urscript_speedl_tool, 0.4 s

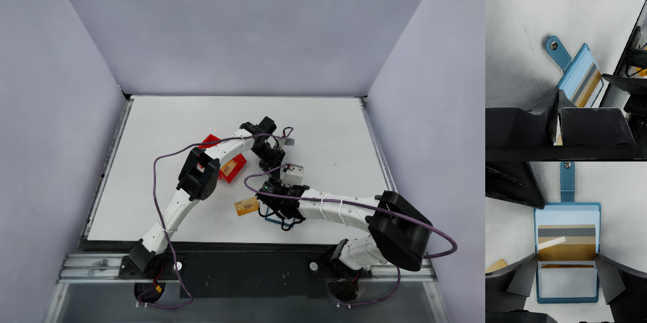R 149 823 334, 21 73 65, 96 -2 -29, 84. L 135 840 427, 67 65 -35, 39 -72 -58, 0. Camera 857, 0 86 51, 100 0 0

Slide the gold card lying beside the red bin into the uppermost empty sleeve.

speedl(in_tool([0.001, 0.001, 0.001, 0.00, 0.00, 0.00]), a=5) # right
rq_move(60) # right
speedl(in_tool([0.000, 0.000, 0.000, 0.00, 0.00, 0.00]), a=5) # left
rq_move(255) # left
